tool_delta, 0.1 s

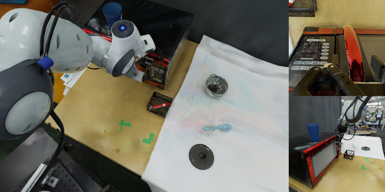R -24 738 536, 12 95 28, -91 0 41, 60. Camera 955, 0 89 45, 100 0 0

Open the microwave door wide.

R497499501501502501501
